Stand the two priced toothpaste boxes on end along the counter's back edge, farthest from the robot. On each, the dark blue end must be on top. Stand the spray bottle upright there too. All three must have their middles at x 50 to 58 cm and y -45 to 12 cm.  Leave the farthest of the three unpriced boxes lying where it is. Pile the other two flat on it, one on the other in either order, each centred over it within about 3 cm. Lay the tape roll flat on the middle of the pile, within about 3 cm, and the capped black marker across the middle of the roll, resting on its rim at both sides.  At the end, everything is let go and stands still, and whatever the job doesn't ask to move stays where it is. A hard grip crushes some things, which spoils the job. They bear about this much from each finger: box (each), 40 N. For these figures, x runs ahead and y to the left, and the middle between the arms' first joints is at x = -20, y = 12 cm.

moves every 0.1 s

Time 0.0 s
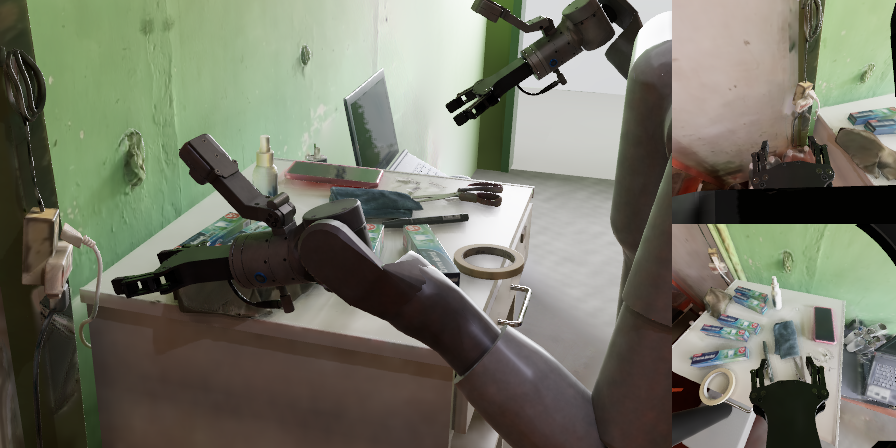C521 R548596617418557496495501600073e656599578 L445603479415530544546500589072e563624424

R497503502e498502499
R489510507499503502500e492508498
R477520513498505504500e483516495
R464529513496506505500e473522494
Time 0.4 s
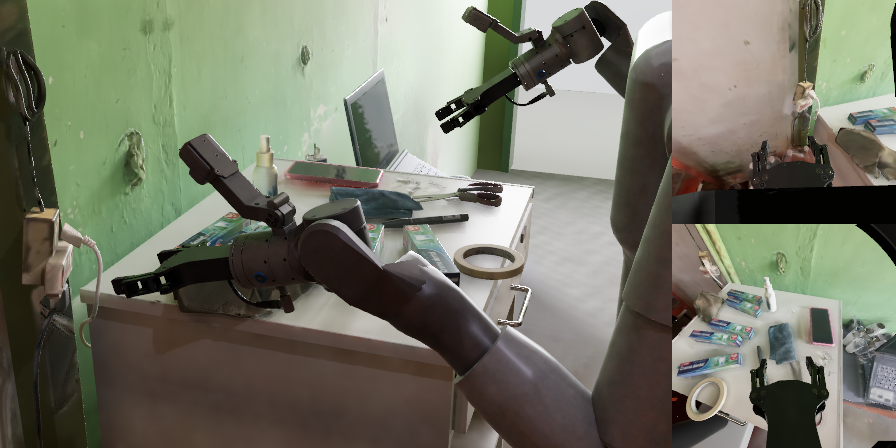C521 R542602621416554500501502600073e651603576 L445603479415530544546500589072e563624424

R450535510496506506500e463525493
R436536501496505506500e455526492
R425534490497504505500e449523492
R418526479499502505500e446519492
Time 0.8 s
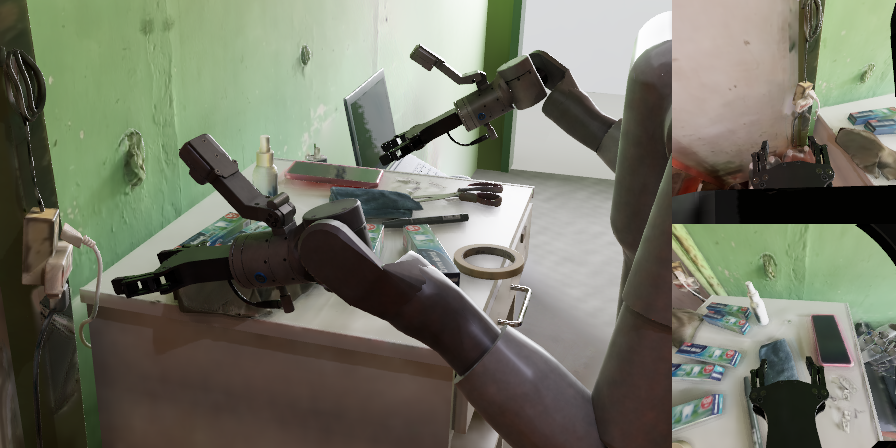C521 R516617622413548505509505599073e633612574 L445603479415530544546500589072e563624424

R416517469501500505500e445513492
R420508464503498505500e448508493
R431500463504497504500e454503494
R447495469503498503500e464501495
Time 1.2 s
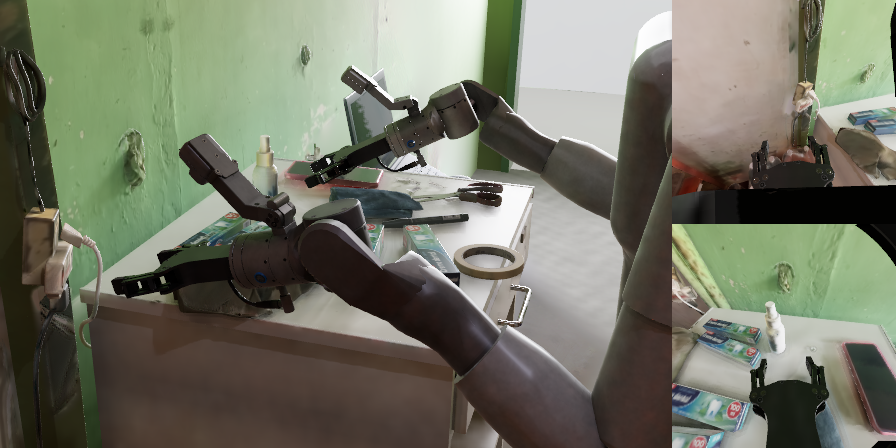C521 R486621609410543506508501600073e615616571 L445603479415530544546500589072e563624424

R467494479502499502500e478499497
R486497491e491499499
R497499498
hold
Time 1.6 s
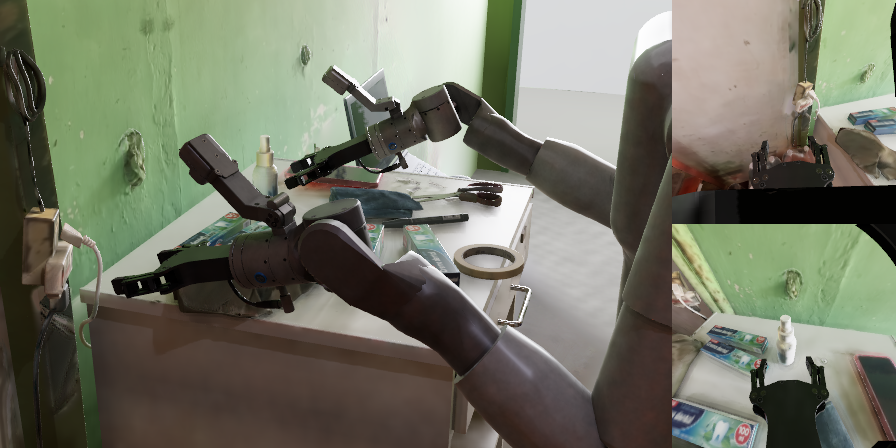C521 R481619605409542506507500600073e610616570 L445603479415530544546500589072e563624424

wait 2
R494502500
R490505501
R489506501
R490505501
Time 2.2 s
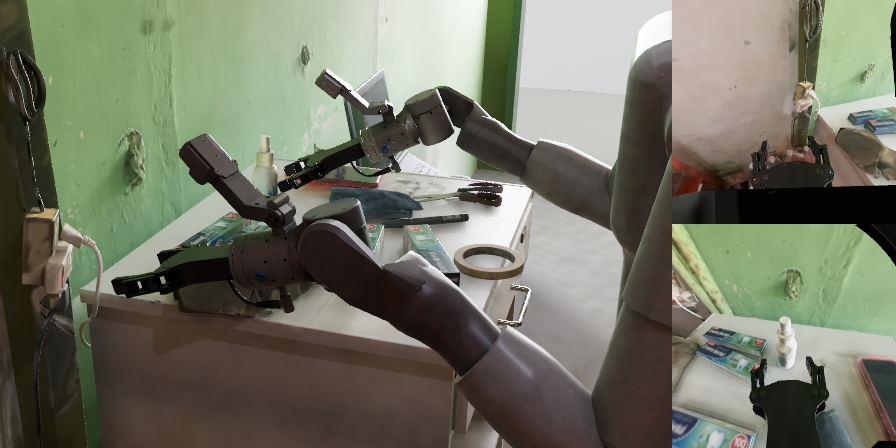C521 R477621606409542506507500600073e608615570 L445603479415530544546500589072e563624424

R490504501
R491504500
R492503500
R493503500
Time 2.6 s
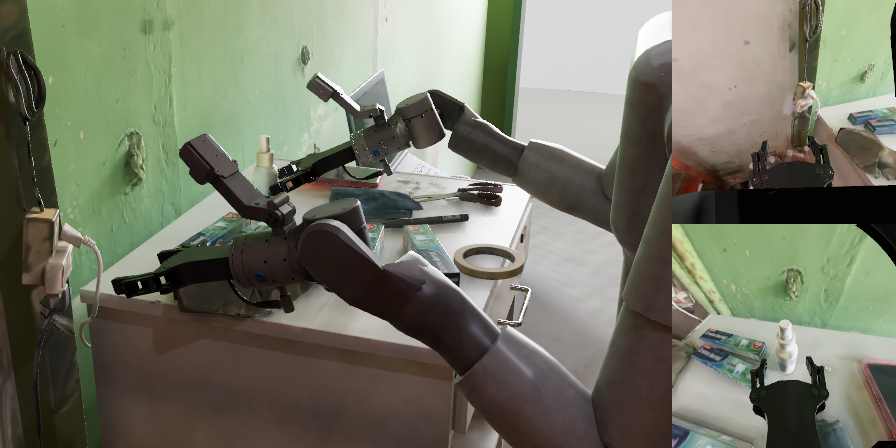C521 R474623606409542506507500600073e605615571 L445603479415530544546500589072e563624424

R494503501
R494503501
R495502500
R495502500
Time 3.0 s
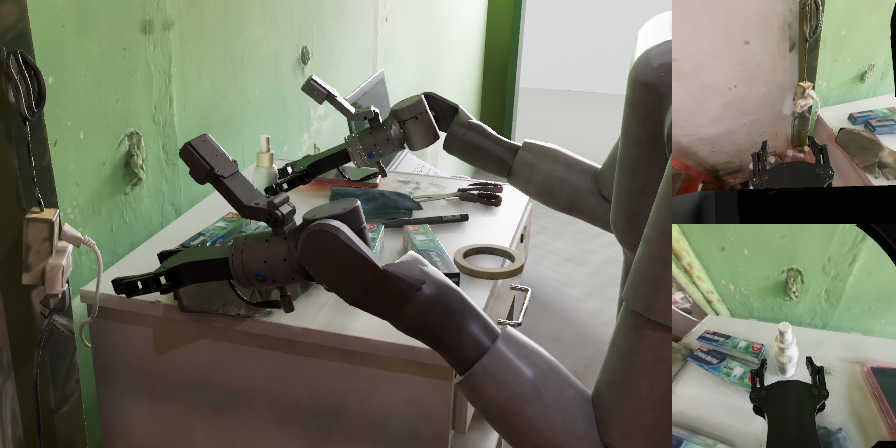C521 R472624607409542506507500600073e603614571 L445603479415530544546500589072e563624424

R495502500
R496502500
R496502500
R496502500
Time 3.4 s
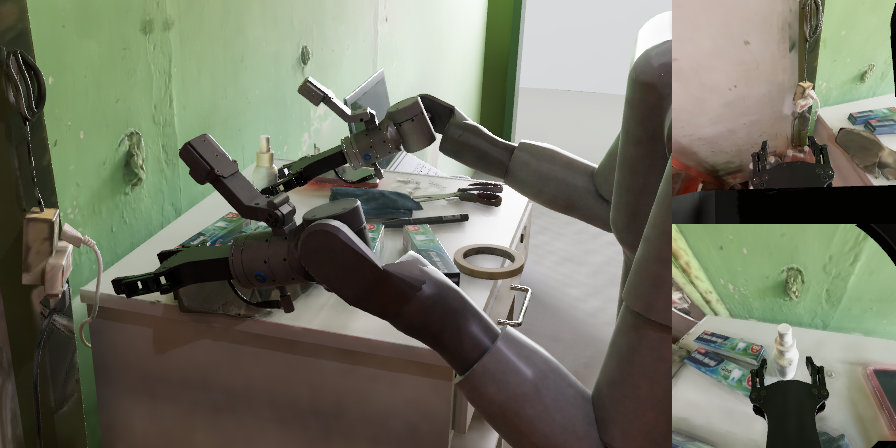C521 R471625607409542506507500600073e602614571 L445603479415530544546500589072e563624424

R496501500
R496501500
R495502500
R495502500
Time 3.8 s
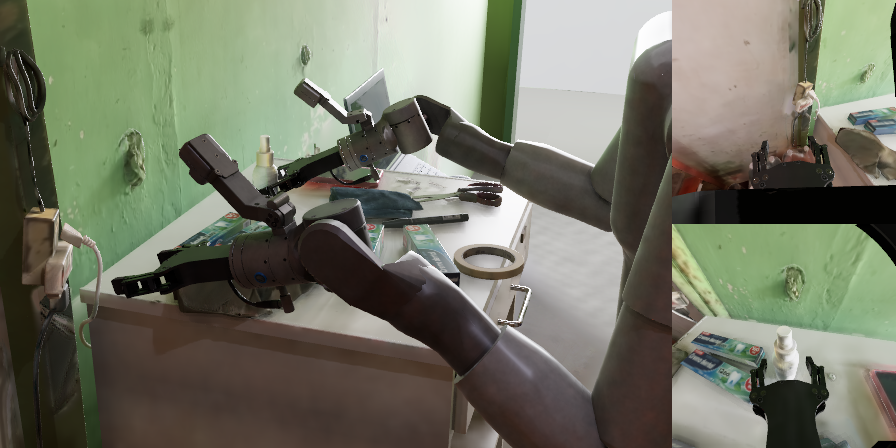C521 R469625607409542506507500600073e601614571 L445603479415530544546500589072e563624424

R496502500
R496501500
R498501499
hold
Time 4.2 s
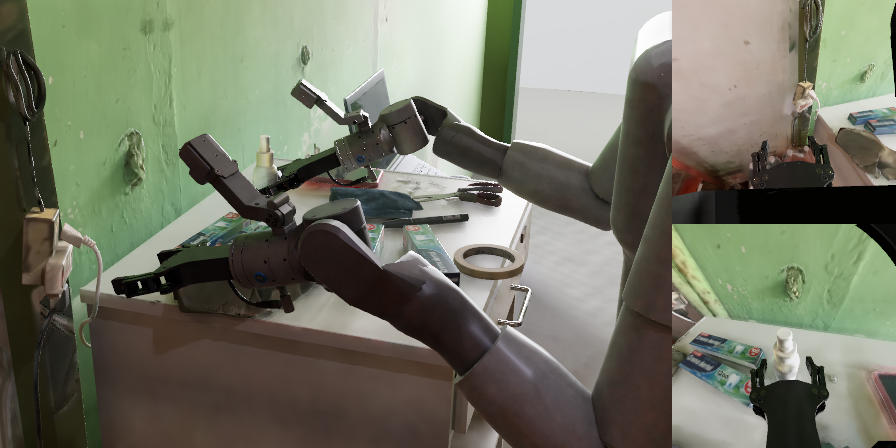C521 R468626607409542506507500600073e600613571 L445603479415530544546500589072e563624424

hold
hold
R500500499500500500460
R500500499500500500460
R500500500500500500460
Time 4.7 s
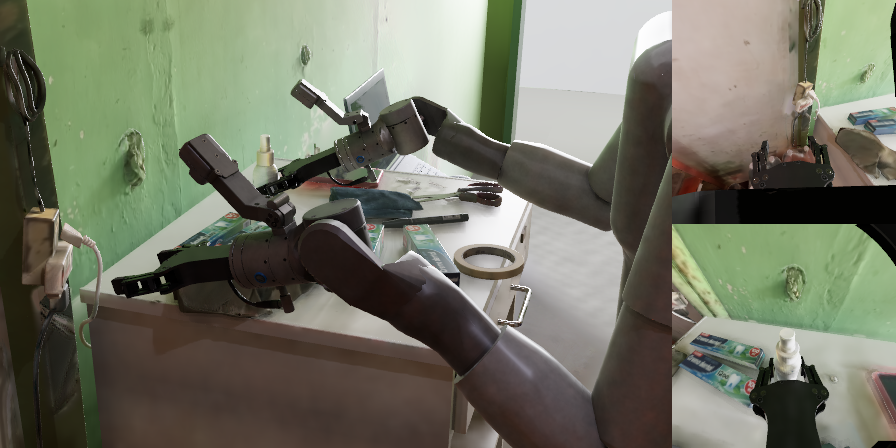C521 R468625607409542506507500600043e600613571 L445603479415530544546500589072e563624424

R500501500500500500460
R500500500500500500460
R500500500500500500460
R499495501
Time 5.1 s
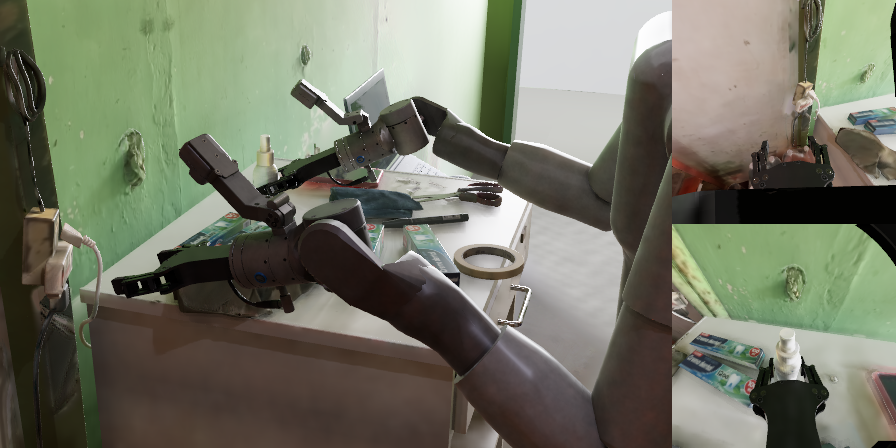C521 R468625607409542507507500600043e600613571 L445603479415530544546500589072e563624424

R499489503
R499485503
R497487508501503501490
R495492513500504501490
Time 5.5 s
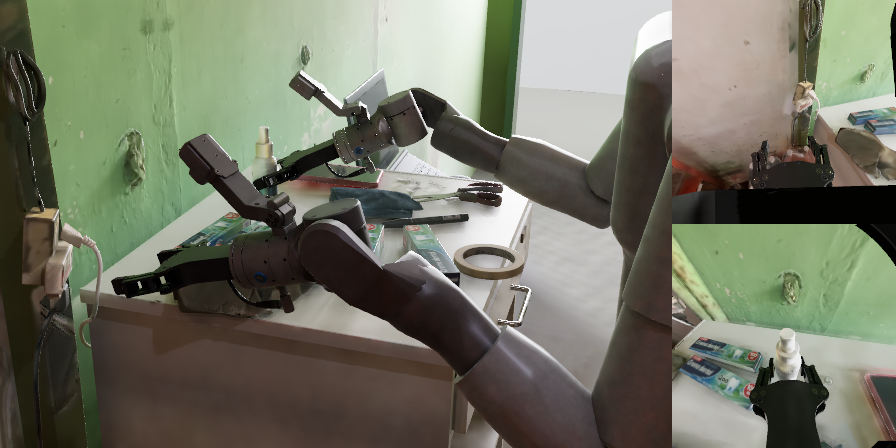C521 R467622609410542508509499600043e599613571 L445603479415530544546500589072e563624424

R495494514500504500490
R496495514500505500490
R495496513500505501490
R495498514500504501490
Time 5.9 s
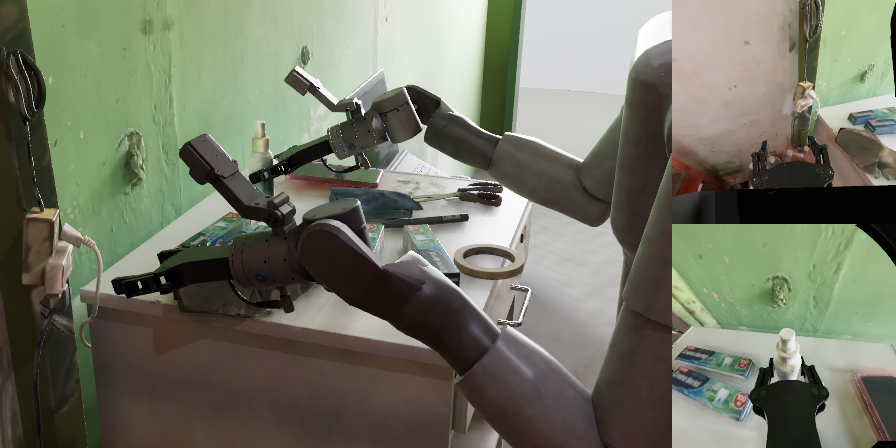C521 R465621614410542514516499599043e595611571 L445603479415530544546500589072e563624424

R495498516500504501490
R495497516500505500490
R495497515500505500490
R494497515500505501490
